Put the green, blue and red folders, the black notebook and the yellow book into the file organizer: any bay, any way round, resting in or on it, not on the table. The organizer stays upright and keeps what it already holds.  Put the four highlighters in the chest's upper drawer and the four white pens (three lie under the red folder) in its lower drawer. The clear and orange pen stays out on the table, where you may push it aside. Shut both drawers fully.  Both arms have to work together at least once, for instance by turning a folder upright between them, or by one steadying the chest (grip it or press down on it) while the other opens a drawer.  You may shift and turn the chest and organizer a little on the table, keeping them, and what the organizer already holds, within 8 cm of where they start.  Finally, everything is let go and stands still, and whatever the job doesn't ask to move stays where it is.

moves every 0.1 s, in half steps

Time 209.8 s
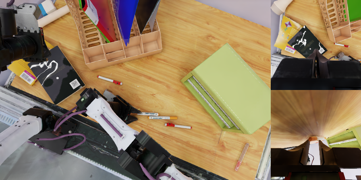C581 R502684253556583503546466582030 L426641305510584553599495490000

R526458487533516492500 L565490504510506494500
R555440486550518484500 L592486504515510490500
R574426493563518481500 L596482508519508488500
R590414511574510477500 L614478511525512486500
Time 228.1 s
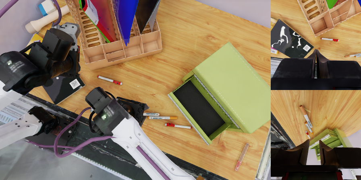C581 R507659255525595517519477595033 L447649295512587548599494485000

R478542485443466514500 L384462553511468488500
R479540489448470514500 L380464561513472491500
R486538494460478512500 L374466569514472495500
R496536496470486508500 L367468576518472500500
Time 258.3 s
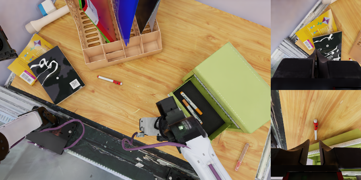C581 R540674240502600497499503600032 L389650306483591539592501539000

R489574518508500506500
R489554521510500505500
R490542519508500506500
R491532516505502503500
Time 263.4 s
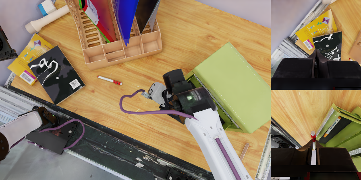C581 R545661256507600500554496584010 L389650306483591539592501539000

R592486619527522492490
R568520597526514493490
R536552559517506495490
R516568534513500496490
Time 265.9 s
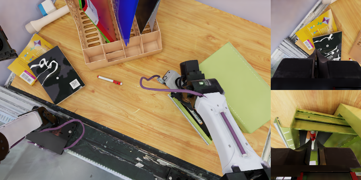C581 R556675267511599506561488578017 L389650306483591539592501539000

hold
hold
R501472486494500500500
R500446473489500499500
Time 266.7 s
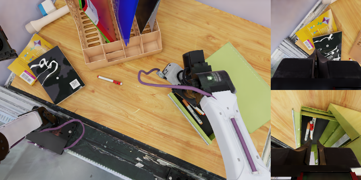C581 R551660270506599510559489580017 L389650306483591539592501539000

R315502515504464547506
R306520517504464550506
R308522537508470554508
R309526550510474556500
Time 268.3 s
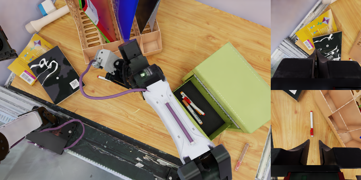C581 R483665289441579519531500595031 L389650306483591539592501539000

R465504499499494511500
R466506501499496511500
R470506500500496508500
R479504500500498508500
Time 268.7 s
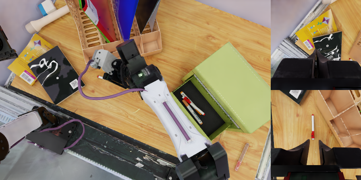C581 R479665289438577518529501596031 L389650306483591539592501539000

R489500499
hold
hold
R506504498
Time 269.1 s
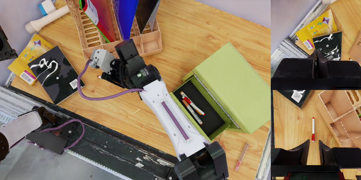C581 R478665289436575518529501596031 L389650306483591539592501539000

R506504498
R506504498
R506504498
R506504498
R506504498
R506504498
R504504496
R490518504501500499500
R472534511503502500500
R457556515
R443578514
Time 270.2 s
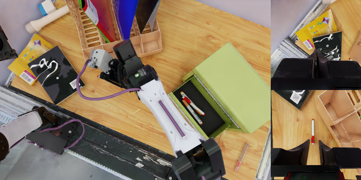C581 R475669290436574518529502596031 L389650306483591539592501539000

R449582508
R463570509504500499500
R479550513506502500500
R492538515506502500500
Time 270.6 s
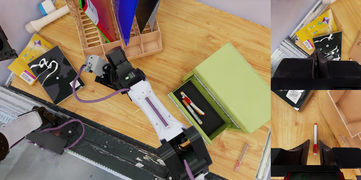C581 R469679289436575517528503596031 L389650306483591539592501539000

R498538510
R503540503502502496500
R503534503
R501524504
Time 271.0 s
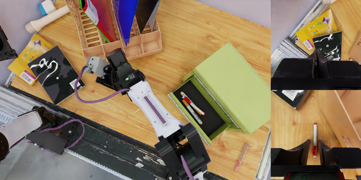C581 R469683289436575516528503596031 L389650306483591539592501539000

R501516507
R500512506
R500512506
R500512506
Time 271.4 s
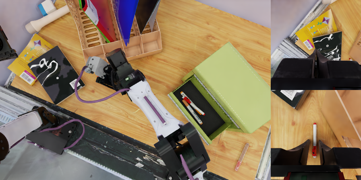C581 R469683290436575517528502596031 L389650306483591539592501539000

R501512504
R501512501
R501512499
R502510496
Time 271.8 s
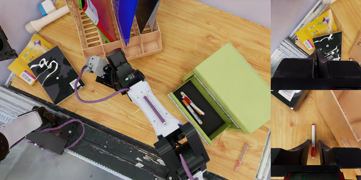C581 R469683291436575519529500596031 L389650306483591539592501539000

R503510495
R503510495
R503510495
R503510495496500498469
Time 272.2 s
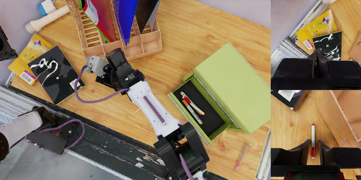C581 R469683291436575519529500596026 L389650306483591539592501539000

R503510495496500498469
R503510492496500498480
R505510490495500497492
R505510490496500498492
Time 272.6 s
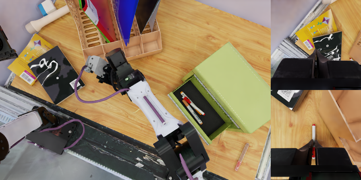C581 R469683291436574520529499596008 L389650306483591539592501539000

R505510490496500498492
R505510490
R505510490
R505510490
R505510490
R505508490
R505508490
R505510490
R503508492
R503508492
R505508490
R503508492
R503508492
R503510492
R510488481490500495492
R517464471485502492492
R541440450474506489492
R565414431467512487492
R601410412460520485492
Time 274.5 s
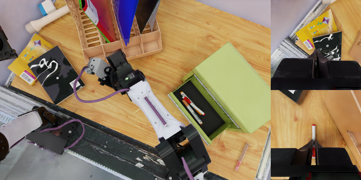C581 R473683284442581511531509595009 L389650306483591539592501539000

R624408408461526486492
R639404419475534490492
R642402437492538494492
R643402444513540494492
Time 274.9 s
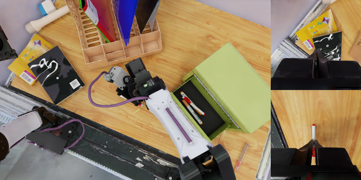C581 R495678267452588502547523585009 L389650306483591539592501539000

R640402450527540492492
R639402451542538492492
R638402460553536493492
R639408470558530496492
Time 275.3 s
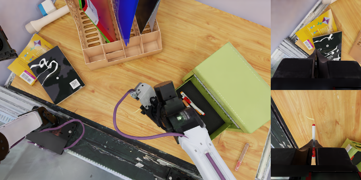C581 R519670251461591517562512577009 L389650306483591539592501539000

R640412477560524498492
R642416502558516502492
R645420518555506505492
R652424544553502506492
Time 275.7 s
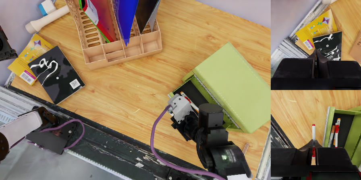C581 R543661248467584542574496567008 L389650306483591539592501539000

R654428558551500506492
R624464558544498504492
R594494561541496501492
R549520555536492498492
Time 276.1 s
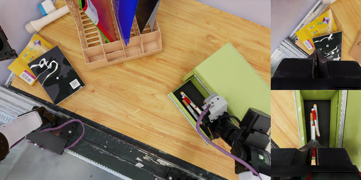C581 R564663252469579552581493559009 L389650306483591539592501539000

R521540545531492496492
R508534533526494496492
R507520532524494497492
R508492536524496497492
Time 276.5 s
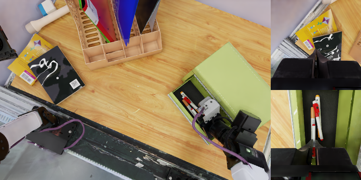C581 R564674251467579552580493560009 L389650306483591539592501539000

R508480533521496497492
R507482523517496498514
R506484519514496498507
R506484516513498499505
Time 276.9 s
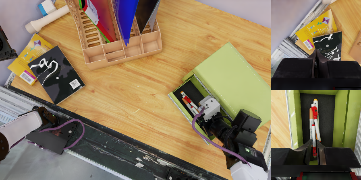C581 R564674253467577555579491560017 L389650306483591539592501539000

R505484512510498499500
R505484512511498498500
R505484512511498498500
R505484512511498498500
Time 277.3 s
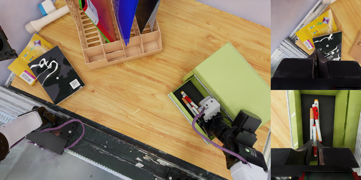C581 R564674253466576555579491561016 L389650306483591539592501539000

R505484512509498498500
R505486512509498498500
R505486512506500498500
R504486510506500498500
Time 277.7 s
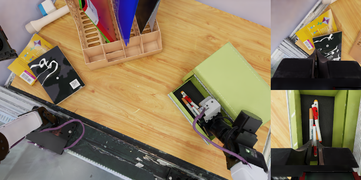C581 R564674254466576556579490561015 L389650306483591539592501539000

R502488509
R502488509
R502492506
R502494506
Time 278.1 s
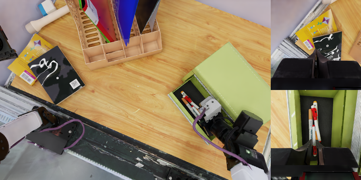C581 R565673254467575557578488561015 L389650306483591539592501539000

R501494504
R501494504
R501494504
R501496504
R501496504
R501496504
R501496504
R501496504
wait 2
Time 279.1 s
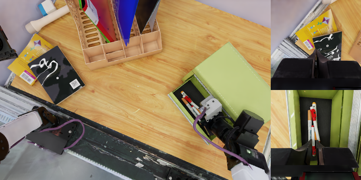C581 R565672255467575558578488561015 L389650306483591539592501539000

hold
hold
hold
hold
hold
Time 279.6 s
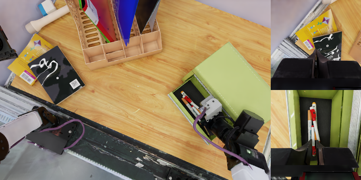C581 R565672255467575558578488561015 L389650306483591539592501539000

hold
R501484486491504502500
R502466472483508502500
R507430469484524485500
R515408468485538468500
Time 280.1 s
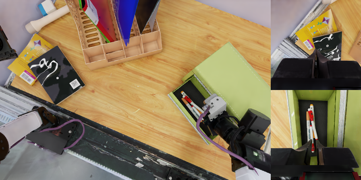C581 R566664255472576558580485558015 L389650306483591539592501539000

R498428464489550448500
R484458461492560437500
R475502450488562433495
R479520444490566429495
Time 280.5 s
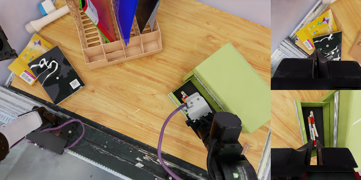C581 R555654253499579562580463548012 L389650306483591539592501539000

R489532446491568427495
R494534452496566426500
R502530466503564425500
R501520480513558424500
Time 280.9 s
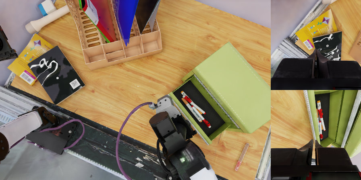C581 R546662247536578551572442538008 L389650306483591539592501539000

R508522491517554423500
R513526494519550422500
R518530502517544423500
R516530512516534424500
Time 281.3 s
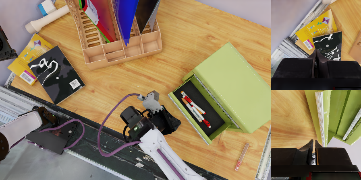C581 R542672248569561539557421522008 L389650306483591539592501539000

R530518527512522438491
R545508538507510451491
R557486540503500465500
R560474543503494473500
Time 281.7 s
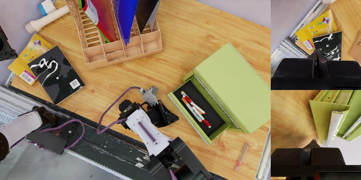C581 R544678253581549533546413515000 L389650306483591539592501539000

R564466548500490476500
R564460553498486480500
R573458558498486480500
R582454559500488482500
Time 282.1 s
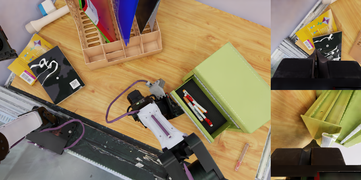C581 R551678260580550534547413517000 L389650306483591539592501539000

R588454563503490479500
R593456562503492476500
R589458552501492475500
R585458542501494475500
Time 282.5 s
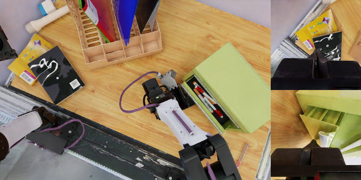C581 R562677269579551535547414518000 L389650306483591539592501539000

R572458530501496475500
R563460519501498475500
R556462509501502477500
R554466500501504477500
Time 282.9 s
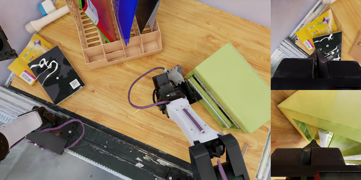C581 R569677274579549537546413519000 L389650306483591539592501539000

R546466494501506480500
R538468488501506480500
R532468485501506480500
R532468485502506482500
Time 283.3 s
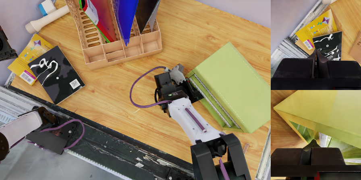C581 R570676275579549537545413519000 L389650306483591539592501539000

R532468485502506482500
R532468485502506482500
R531468486502506482500
R528472489502508482500
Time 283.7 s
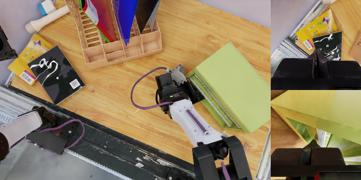C581 R571675274580548537544412520000 L389650306483591539592501539000

R523476493504506483500
R519480494502506485500
R512484495502504487500
R506486498503504492500
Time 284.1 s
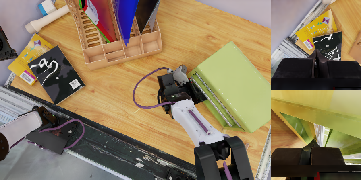C581 R573674274582546536541411520000 L389650306483591539592501539000

R506486498503504492500
R506486498503502492500
R504486499503502492500
R504488499502502493500
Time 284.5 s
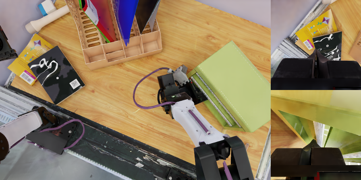C581 R573674273582545535540411519000 L389650306483591539592501539000

R503490500503502495500
R501492501
R501492501
R501494501
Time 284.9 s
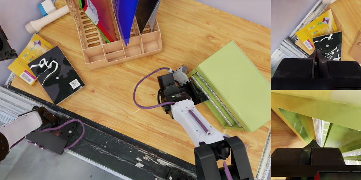C581 R574673273583543535539410519000 L389650306483591539592501539000

R499494501
R499496501
hold
hold
